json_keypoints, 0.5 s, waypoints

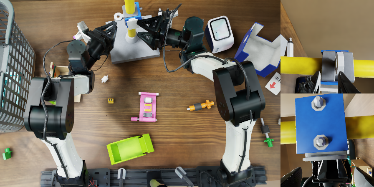R 498 31 177, 35 94 -4, -7 -2 -100, 64. L 516 129 166, 83 -56 -3, 4 0 100, 21. Camera 44 41 903, 29 0 -96, -2 -100 0
{"right": {"points": [455.6, -81.1, 181.3, 500.6, 31.9, 218.6, 494.9, 30.5, 134.5]}, "left": {"points": [416.9, 195.8, 169.9, 517.2, 128.9, 186.8, 515.8, 128.8, 145.9]}}

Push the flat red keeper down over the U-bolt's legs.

{"right": {"points": [454.8, -82.3, 186.0, 497.9, 31.1, 224.6, 494.1, 29.5, 139.5]}, "left": {"points": [409.8, 201.5, 180.5, 508.2, 132.7, 200.8, 507.9, 132.7, 159.4]}}
